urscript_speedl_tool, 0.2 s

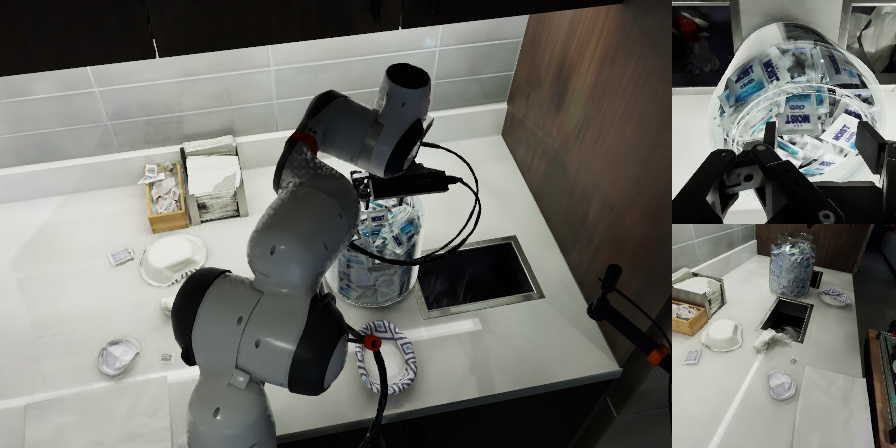R 89 1021 905, -6 99 10, -98 -4 -19, 63. Camera 1322, 0 77 64, 100 0 0

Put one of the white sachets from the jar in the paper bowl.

speedl(in_tool([-0.039, 0.009, 0.028, 0.00, 0.00, 0.00]), a=5)
rq_move(71)
